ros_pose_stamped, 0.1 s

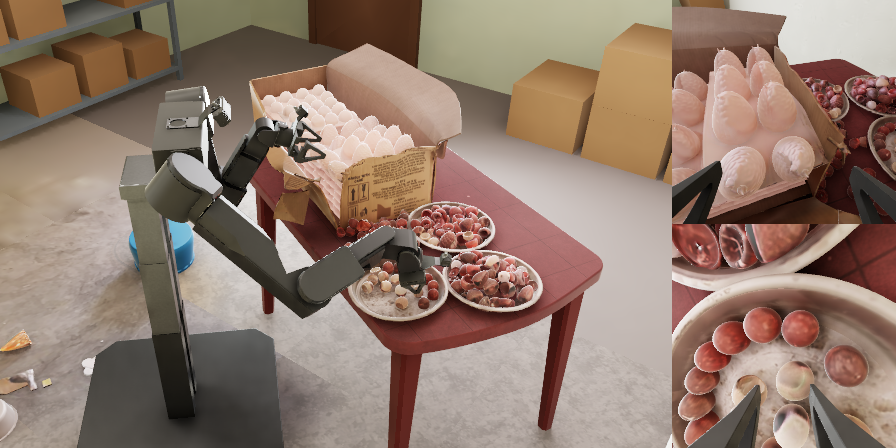R 572 -149 40, 27 21 -94, -14 -96 -25, 37. L 360 240 264, 93 1 -37, 0 -100 -1, 99. Camera 172 -1542 1217, 11 82 -56, 99 -13 0
right_pose: {position: {x: 0.5719, y: -0.1490, z: 0.0397}, orientation: {x: -0.981, y: 0.087, z: -0.126, w: 0.116}}
right_gripper: {position: 0.0374}
left_pose: {position: {x: 0.3598, y: 0.2397, z: 0.2640}, orientation: {x: -0.828, y: 0.000, z: -0.560, w: 0.005}}
left_gripper: {position: 0.0993}

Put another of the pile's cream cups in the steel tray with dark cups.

right_pose: {position: {x: 0.5753, y: -0.1437, z: 0.0601}, orientation: {x: -0.982, y: 0.086, z: -0.124, w: 0.116}}
right_gripper: {position: 0.0363}
